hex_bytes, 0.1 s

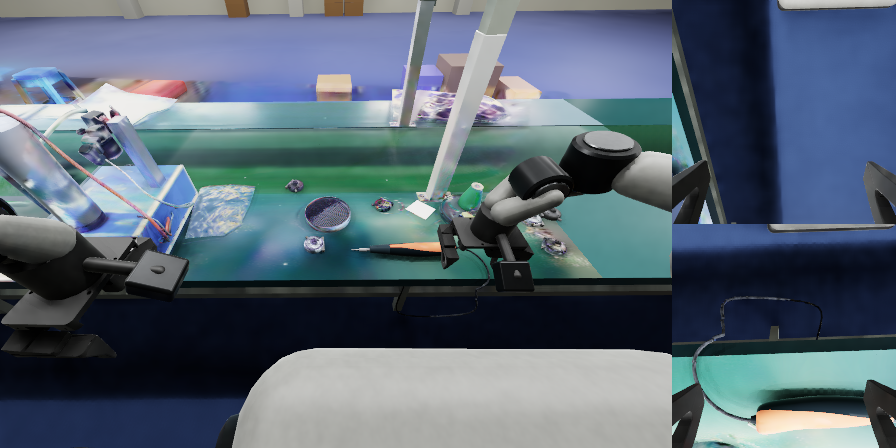R 249 406 285, 1 100 0, -100 1 2, 89. L -266 312 144, 1 100 -1, -2 -1 -100, 89. Base. Camera 528, -1 72 69, 100 1 0

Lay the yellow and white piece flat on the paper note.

80080080080080080001D800800800800800800029840812800
